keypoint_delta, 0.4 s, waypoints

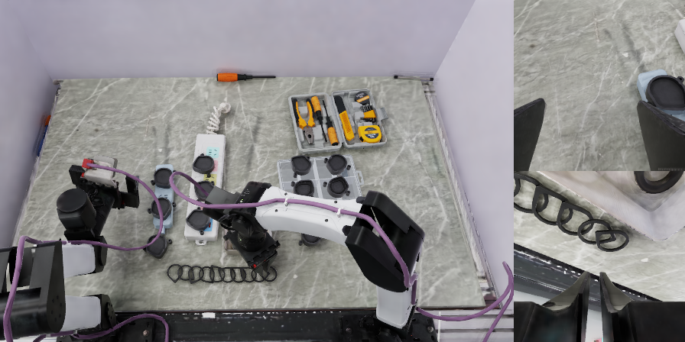R 21 914 291, 0 100 -4, 80 3 60, 10. L -321 870 500, 12 17 98, 99 10 -14, 88. Camera 976, 1 86 51, 100 -1 0

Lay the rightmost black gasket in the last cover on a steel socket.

R500522496507501508499500504 L500500500500500500500500500
